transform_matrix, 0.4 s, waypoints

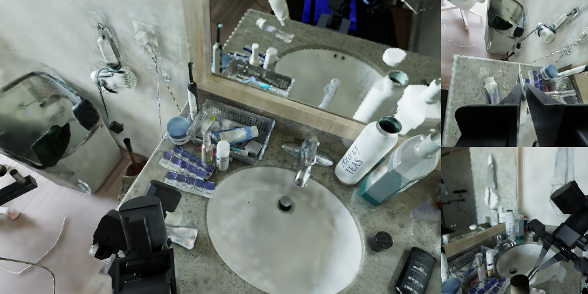R 254 222 190, 46 60 -65, 86 -12 50, 5. Camera 153 1 755, 47 21 -86, 40 -92 0
matrix: -0.224 0.860 0.458 0.254 0.788 -0.117 0.605 0.222 0.574 0.496 -0.652 0.190; gripper: 0.005

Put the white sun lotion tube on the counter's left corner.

matrix: -0.896 0.363 0.255 0.203 0.434 0.599 0.673 0.267 0.092 0.714 -0.694 0.132; gripper: 0.000
